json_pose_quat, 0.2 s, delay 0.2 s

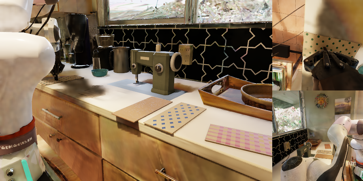R 354 617 16, -1 3 -100, 97 25 0, 0. Camera -74 -563 293, 65 70 -29, 73 -68 0
{"arm": {"position": [0.354, 0.617, 0.016], "rotation": [0.012, -0.611, -0.791, -0.009], "gripper": 0.000}}

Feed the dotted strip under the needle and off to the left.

{"arm": {"position": [0.344, 0.658, 0.003], "rotation": [0.019, -0.614, -0.789, -0.006]}}
